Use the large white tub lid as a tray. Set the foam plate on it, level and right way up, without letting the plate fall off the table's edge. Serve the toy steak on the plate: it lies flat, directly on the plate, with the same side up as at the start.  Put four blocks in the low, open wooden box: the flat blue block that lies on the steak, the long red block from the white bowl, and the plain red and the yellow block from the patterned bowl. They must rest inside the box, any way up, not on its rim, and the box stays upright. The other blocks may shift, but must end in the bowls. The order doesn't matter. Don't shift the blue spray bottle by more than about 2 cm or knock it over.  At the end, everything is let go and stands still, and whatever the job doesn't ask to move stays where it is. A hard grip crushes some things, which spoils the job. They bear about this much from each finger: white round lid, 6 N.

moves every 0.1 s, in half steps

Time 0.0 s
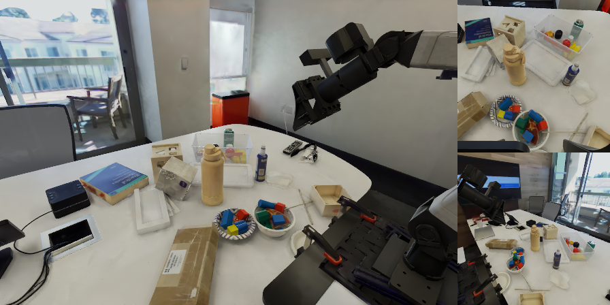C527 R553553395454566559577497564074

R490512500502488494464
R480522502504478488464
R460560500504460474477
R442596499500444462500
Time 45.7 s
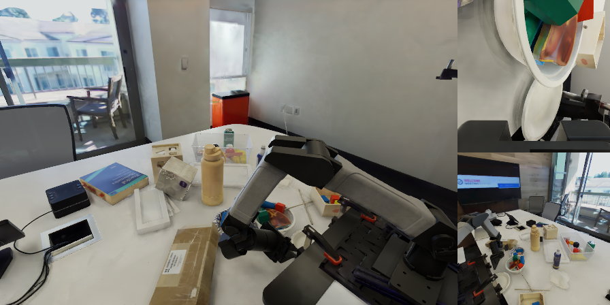C527 R557644365568558545548418532015

hold
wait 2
R502514506
R502530510502498502500
R506542512
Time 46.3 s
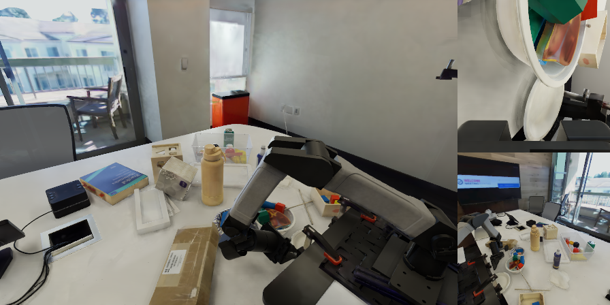C527 R557645365568558545549419532015

R508548514
R510542518
R512534522
R516524526
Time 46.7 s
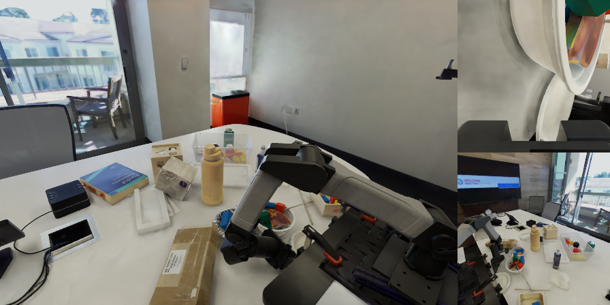C527 R559652365567559544550419531015

R522516526
R522508526500496496500
R522504522500496496500
R522500520
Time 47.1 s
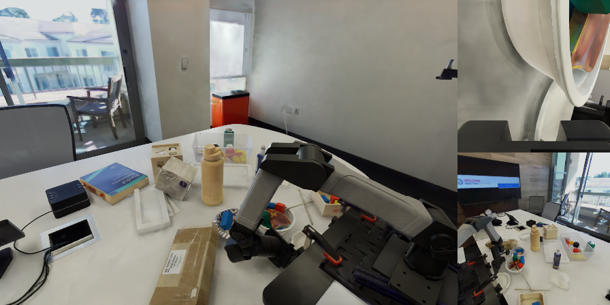C527 R562653367568558545549419531015

R522498518500498496500
R518498516
R514498512
R508498510
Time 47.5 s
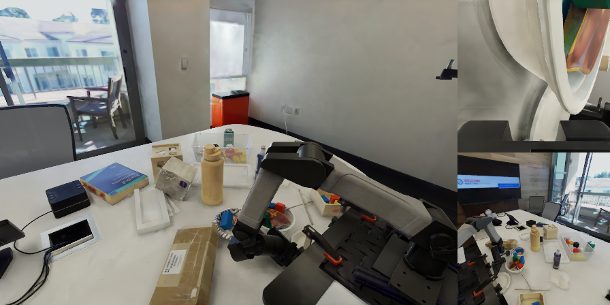C527 R564653369568557545548418531014

R502498508
R500498508
R500498508
R500498508
R500498506
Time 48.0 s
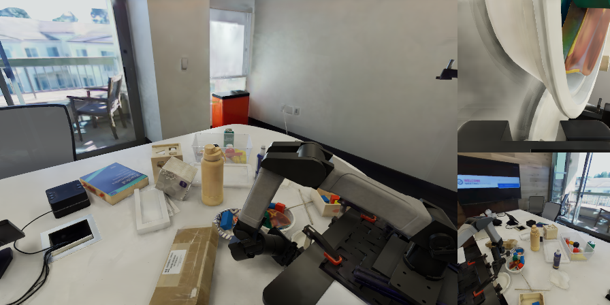C527 R565653369569557544548418532014

R498498504
R498498504
R498498504
R498498504
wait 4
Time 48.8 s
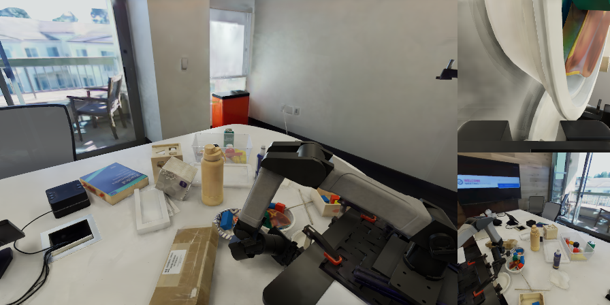C527 R565653369569557545548418532014

R496502500502500500491
R494504498500500500491
R494504498
R494504496
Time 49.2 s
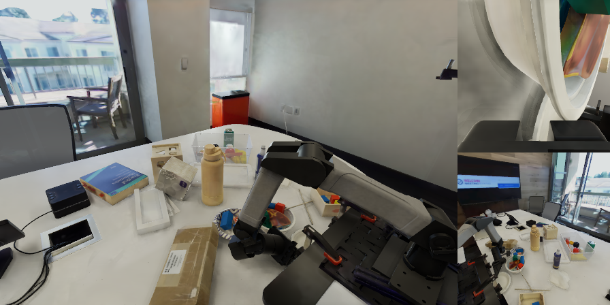C527 R564653370568557545548418532004

R496504496
R496504496
R496504496
R496504496
R498504494
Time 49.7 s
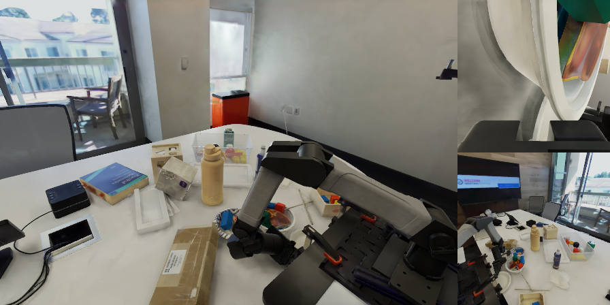C527 R563653370568558546548418531004

R504504492
R508504492
R508504494
R508502494
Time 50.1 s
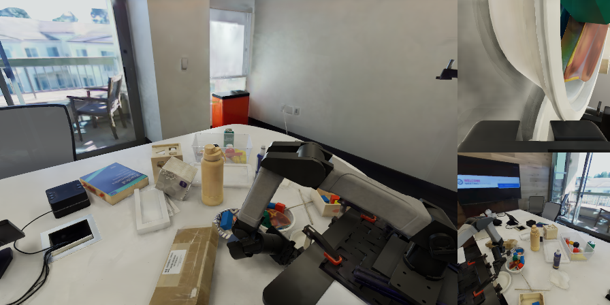C527 R563653370568558545548418532004

R506502494
R504500496
R502500496
R502500496
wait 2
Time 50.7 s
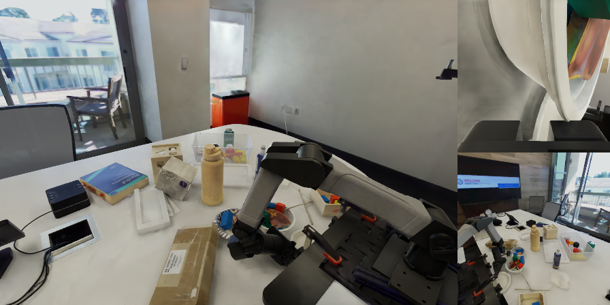C527 R564653370569557545547418532004

hold
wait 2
R502498500504498496511
R502494500508494490511
R500494500508494490508
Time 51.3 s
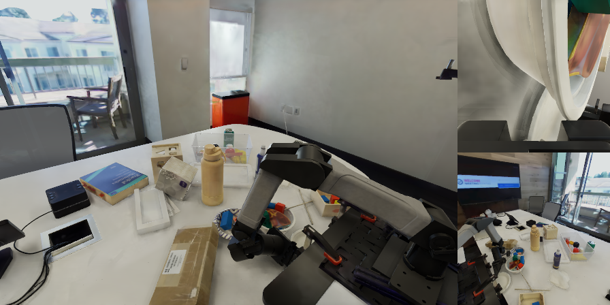C527 R564653369570556545546417531016

R498498502508496494500
R498498504506496496500
R498498506
R498498506
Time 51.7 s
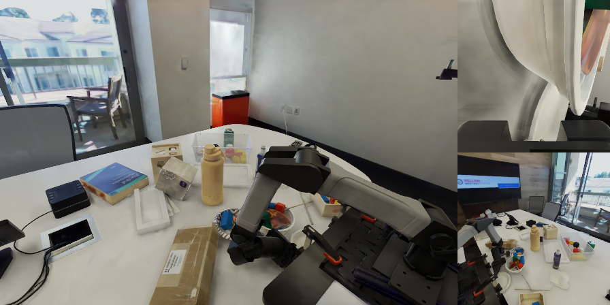C527 R565653369571553546543415531015

R496498506
R498498506
R498498504
R496498504
